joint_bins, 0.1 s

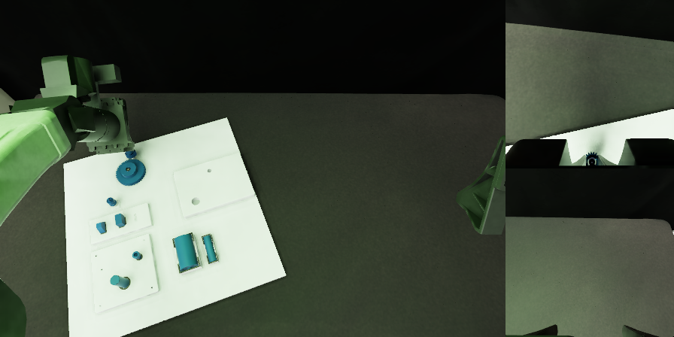R joints 0 73 72 -42 0 0, 336 -252 232, 73 -1 -68, -1 -100 1, 74. L joints 7 129 104 -30 0 0, 530 319 45, 56 8 -83, 13 -99 -1, 12. Camera 201 32 567, 47 3 -88, 1 -100 -2

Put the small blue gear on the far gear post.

128 128 128 128 128 128 255 128 128 128 128 128 128 0
